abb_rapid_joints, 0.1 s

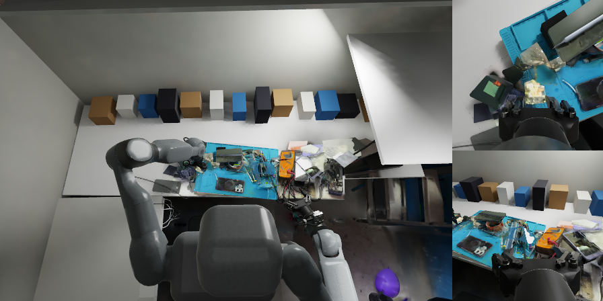R joints 42 -61 -106 139 42 -19 -18, 295 -324 206, 79 24 -57, 28 -96 -2, 89. L joints -48 -74 120 -90 -143 37 -19, 460 136 86, 3 2 -100, -49 -87 -3, 48. Camera 26 -20 1382, 39 0 -92, -2 -100 -1
T_ROB_R: MoveAbsJ [42.5,-61.4,-105.9,138.8,41.9,-18.8,-17.7], vmax, fine, tool0;
T_ROB_R: g_MoveTo 89.4;
T_ROB_L: MoveAbsJ [-47.7,-74.2,120.0,-89.8,-143.2,37.1,-18.7], vmax, fine, tool0;
T_ROB_L: g_MoveTo 48.4;

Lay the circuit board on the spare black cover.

T_ROB_L: MoveAbsJ [-52.3,-68.4,126.0,-97.6,-138.0,33.7,-15.9], vmax, fine, tool0;
T_ROB_L: g_MoveTo 39.7;
